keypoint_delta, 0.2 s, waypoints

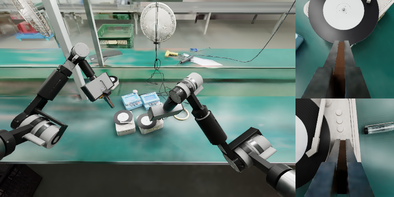R 61 575 474, -13 90 41, 95 0 30, 0. L -191 538 528, 44 86 -26, -51 0 -86, 0. Base. Head 0 43. Camera 637, 0 68 74, 100 0 0

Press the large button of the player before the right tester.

R500505499499498502499499502 L501499500497501496502501504 B500500500 E500499
